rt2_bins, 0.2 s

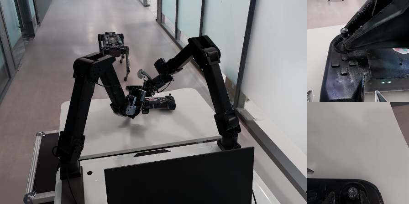R 420 -23 55, 6 85 -52, 99 -14 -10, 22. L 358 2 34, 89 -20 -42, -22 -97 -1, 57. Camera -804 206 722, 84 -21 -49, -24 -97 0

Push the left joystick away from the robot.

0 128 128 128 128 128 128 191 128 128 128 128 128 128 90
